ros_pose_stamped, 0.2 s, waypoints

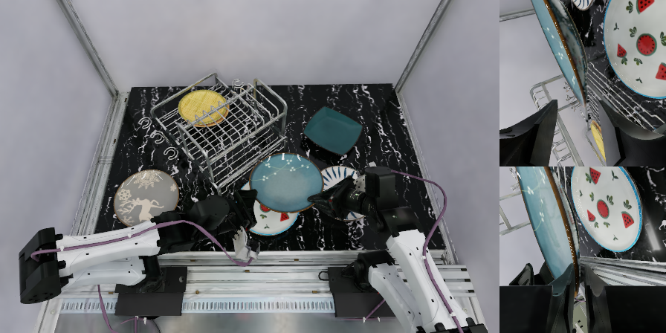R 186 -159 175, 54 59 -60, -42 -43 -80, 6. L 178 19 191, 43 -77 -48, -23 42 -88, 44. Camera -169 11 963, 50 1 -86, 0 -100 -1
right_pose: {position: {x: 0.1855, y: -0.1595, z: 0.1746}, orientation: {x: -0.831, y: 0.330, z: -0.159, w: 0.418}}
right_gripper: {position: 0.0059}
left_pose: {position: {x: 0.1775, y: 0.0186, z: 0.1908}, orientation: {x: -0.216, y: 0.832, z: -0.494, w: 0.131}}
left_gripper: {position: 0.0438}

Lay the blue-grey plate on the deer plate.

right_pose: {position: {x: 0.2083, y: -0.1573, z: 0.1994}, orientation: {x: -0.812, y: 0.299, z: -0.227, w: 0.447}}
right_gripper: {position: 0.0000}
left_pose: {position: {x: 0.1785, y: 0.0207, z: 0.1879}, orientation: {x: -0.221, y: 0.832, z: -0.492, w: 0.131}}
left_gripper: {position: 0.0439}
